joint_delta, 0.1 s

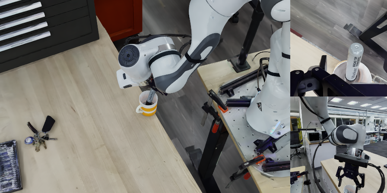R joints -15 11 -7 -137 -26 131 -39, 379 -223 114, -34 -25 -91, -61 79 1, 88. Camera 669 538 1207, -18 -55 -82, -95 32 0

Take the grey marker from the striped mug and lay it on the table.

R499501495497478507500500
